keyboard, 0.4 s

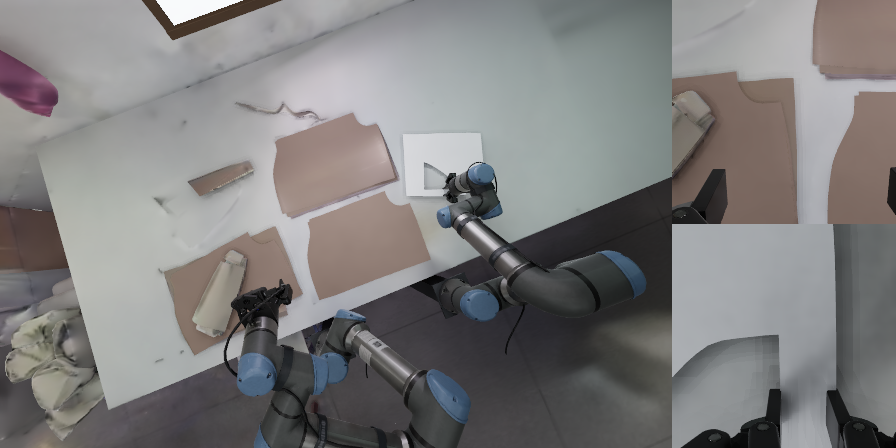R 511 1212 252, 0 100 0, 2 0 -100, 26. L -205 813 -122, -17 88 44, 93 -1 37, 88. Camera 1238, 0 100 8, 100 0 0

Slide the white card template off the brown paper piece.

R> f3 x26
